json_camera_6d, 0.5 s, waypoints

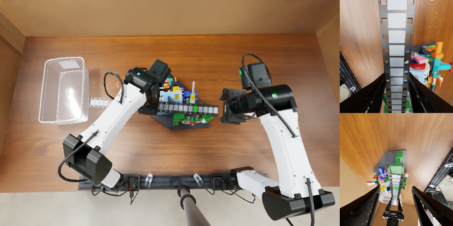R 185 -15 684, -29 10 95, -8 99 -13, 66. L -76 -27 761, -3 22 97, 9 -97 23, 44. Camera 894, -1 -30 -95
{"right": {"position": [0.185, -0.015, 0.684], "rotation": [0.953, 0.114, 0.281, -0.082, 0.989, -0.125], "gripper": 0.066}, "left": {"position": [-0.076, -0.027, 0.761], "rotation": [-0.995, -0.100, -0.012, 0.095, -0.969, 0.227], "gripper": 0.044}}

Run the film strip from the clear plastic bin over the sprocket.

{"right": {"position": [0.184, -0.015, 0.690], "rotation": [0.962, 0.125, 0.244, -0.093, 0.986, -0.138], "gripper": 0.066}, "left": {"position": [-0.078, -0.026, 0.763], "rotation": [-0.995, -0.102, -0.023, 0.094, -0.969, 0.230], "gripper": 0.038}}
